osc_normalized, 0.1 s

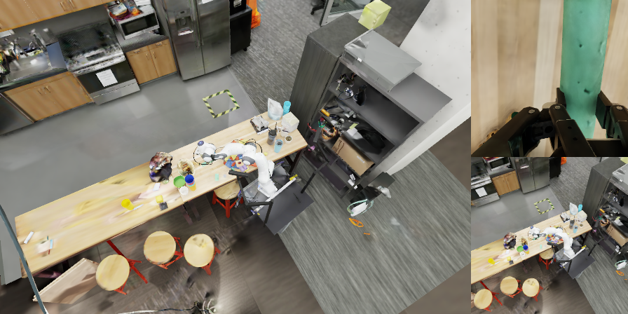R 505 370 94, -14 1 -99, -98 14 14, 32. Camera -641 914 2639, 35 -29 -89, -63 -78 0

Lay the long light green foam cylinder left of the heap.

[0.000, -0.001, -0.062, 0.000, 0.000, 0.000, 0.99]
